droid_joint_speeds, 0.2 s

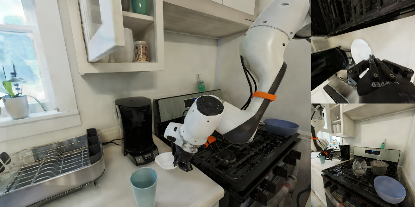R joints 17 17 28 -133 -72 147 23, 422 371 73, 49 -5 -87, -86 10 -49, 4. Camera 50 669 453, 85 -48 -22, -50 -87 -4

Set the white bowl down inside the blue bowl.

[-0.03, -0.43, 0.08, -0.08, 0.69, -0.03, -0.60, 1.00]
